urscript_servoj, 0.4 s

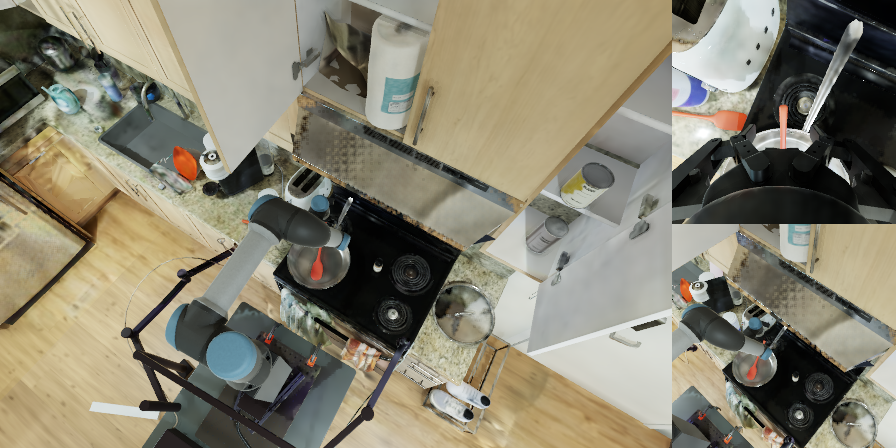R joints -178 0 65 -165 -86 -18, 730 171 184, 18 7 -98, 35 -94 -1, 85. Camera 11 -308 1825, 40 23 -89, 49 -87 0
servoj([-3.1145, 0.0046, 1.1302, -2.8871, -1.5029, -0.3222])
rq_move(1)

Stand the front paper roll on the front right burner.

servoj([-3.1147, -0.0355, 1.1629, -2.8884, -1.5026, -0.3223])
rq_move(0)
